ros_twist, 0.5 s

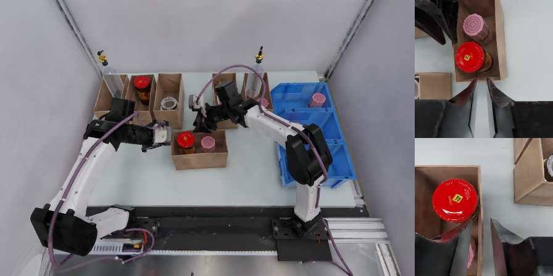R 341 72 167, -1 89 -46, 100 4 7, 26. L 240 157 233, 20 -79 -58, -95 -1 -31, 12. Camera -170 7 951, 51 2 -86, 1 -100 -2

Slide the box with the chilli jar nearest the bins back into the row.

right_twist: {linear: {x: 0.004, y: 0.000, z: -0.085}, angular: {x: -0.09, y: 0.14, z: -0.01}}
right_gripper: {position: 0.020}
left_twist: {linear: {x: 0.000, y: 0.000, z: 0.000}, angular: {x: 0.00, y: 0.00, z: 0.00}}
left_gripper: {position: 0.011}
